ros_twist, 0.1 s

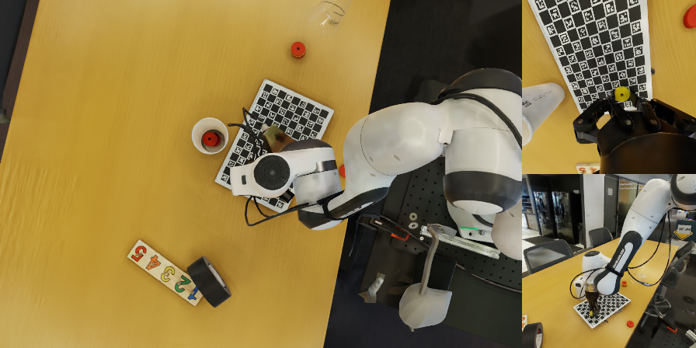R 500 134 36, 1 -1 -100, -94 34 -1, 36. Camera 488 219 1473, 3 -7 -100, -94 -35 0

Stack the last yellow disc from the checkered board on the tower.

twist: {linear: {x: 0.022, y: -0.147, z: 0.048}, angular: {x: 0.00, y: 0.00, z: 0.00}}
gripper: {position: 0.025}
